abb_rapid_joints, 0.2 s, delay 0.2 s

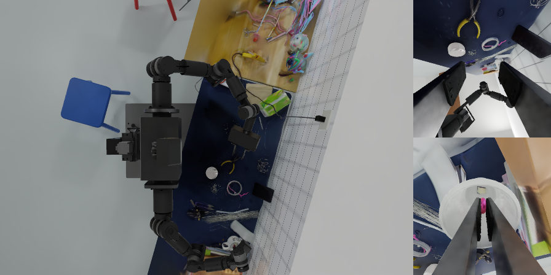R joints 150 -44 51 77 61 -112 -124, 379 -601 97, -2 -4 -100, -65 -76 4, 5. L joints -145 -90 156 -74 -88 59 -113, 390 -56 170, -20 -79 -57, 88 -40 25, 45. Camera 176 91 1990, 2 -3 -100, 100 -1 2
T_ROB_R: MoveAbsJ [150.4,-43.6,50.8,77.1,60.6,-112.4,-124.1], vmax, fine, tool0;
T_ROB_R: g_MoveTo 5.3;
T_ROB_L: MoveAbsJ [-144.7,-89.6,155.6,-74.3,-88.2,59.2,-112.8], vmax, fine, tool0;
T_ROB_L: g_MoveTo 45.3;

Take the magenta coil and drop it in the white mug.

T_ROB_R: MoveAbsJ [145.8,-43.8,49.9,76.5,59.0,-109.2,-124.8], vmax, fine, tool0;
T_ROB_R: g_MoveTo 1.8;
T_ROB_L: g_MoveTo 45.9;
